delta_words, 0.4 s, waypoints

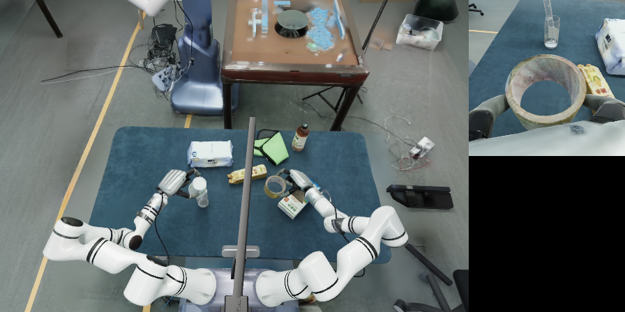R 198 1143 517, -82 57 -6, -9 -3 100, 84, tips -6 79 140, -10 150 145, -19 82 91, -37 86 78, -52 84 64. L -156 1023 463, 74 67 11, 3 -19 98, 59, tips -34 84 131, -33 133 157, -7 83 92, 3 93 75, 22 93 73. Camera 1331, 0 86 51, 100 0 0

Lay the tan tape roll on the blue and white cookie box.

R right 65 down 29 away 6 tipnear 1 cw 4 tipright 1 close 22t500500500i500500500 L right 21 down 34 away 5 tipright 1 close 2t500500500i500500500
